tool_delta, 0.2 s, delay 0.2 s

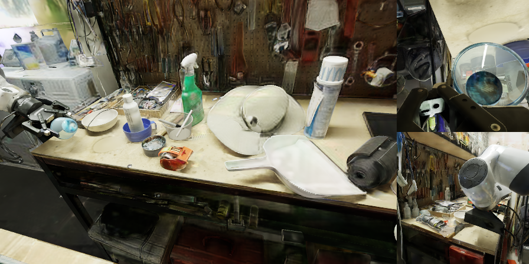R -490 355 604, 82 53 -20, 31 -13 94, 78. Camera 447, -4 56 83, 100 8 0

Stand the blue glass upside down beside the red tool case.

R543512467502465489459
